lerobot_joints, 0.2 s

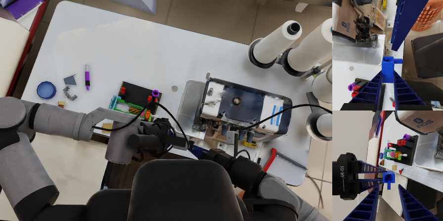R joints 28 -63 24 -139 79 -14 86, 202 -77 215, 51 77 -38, 5 -47 -88, 40. L joints -75 54 -80 -136 59 57 86, 225 -20 201, 4 -49 -87, -97 17 -14, 23. Camera 145 -1 1159, 18 0 -98, 0 -100 0
{"right_j1.pos": 28.0, "right_j2.pos": -63.5, "right_j3.pos": 23.7, "right_j4.pos": -138.8, "right_j5.pos": 79.3, "right_j6.pos": -14.4, "right_j7.pos": 85.9, "right_grip.pos": 39, "left_j1.pos": -75.4, "left_j2.pos": 53.7, "left_j3.pos": -79.5, "left_j4.pos": -135.8, "left_j5.pos": 59.3, "left_j6.pos": 56.8, "left_j7.pos": 85.8, "left_grip.pos": 22}

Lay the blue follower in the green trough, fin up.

{"right_j1.pos": 28.0, "right_j2.pos": -63.5, "right_j3.pos": 23.7, "right_j4.pos": -138.8, "right_j5.pos": 79.3, "right_j6.pos": -14.4, "right_j7.pos": 85.9, "right_grip.pos": 39, "left_j1.pos": -75.6, "left_j2.pos": 53.3, "left_j3.pos": -79.3, "left_j4.pos": -136.0, "left_j5.pos": 59.0, "left_j6.pos": 57.3, "left_j7.pos": 85.2, "left_grip.pos": 0}
